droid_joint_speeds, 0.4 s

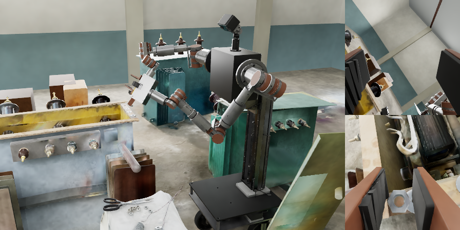R joints -8 59 13 -100 47 84 98, 564 -201 337, 64 11 -76, -21 -93 -31, 20. L joints -116 -108 103 -105 -43 38 -21, 607 32 538, 54 -79 29, -56 -9 82, 56. Camera 986 1739 978, -32 -88 -34, -94 34 0

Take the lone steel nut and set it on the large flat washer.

[-0.11, -0.20, -0.26, -0.60, -0.59, 0.28, -0.30, 0.77, 0.00, 0.00, 0.00, 0.00, 0.00, 0.00, 0.00, 0.22]
